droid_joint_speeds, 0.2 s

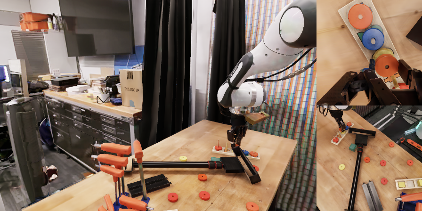R joints -25 26 -16 -114 12 139 -39, 470 -394 51, 0 0 -100, 15 99 0, 35. Camera 153 463 475, 68 -69 -25, -72 -70 -2

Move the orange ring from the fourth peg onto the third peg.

[0.00, 0.01, 0.00, 0.00, 0.00, 0.01, 0.00, 1.00]
